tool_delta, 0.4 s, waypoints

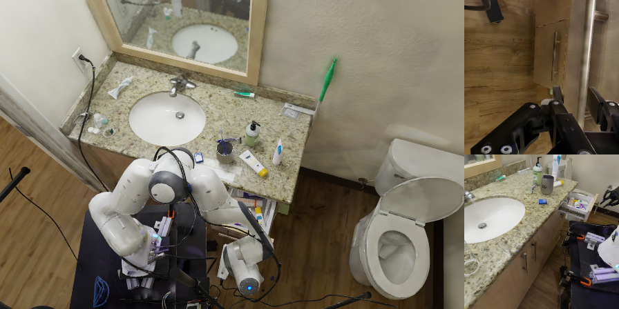R 47 1392 223, -3 86 51, 23 -49 84, 32. Camera 1332, 0 89 45, 100 0 0

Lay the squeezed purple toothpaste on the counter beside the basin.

R510592478542501489501
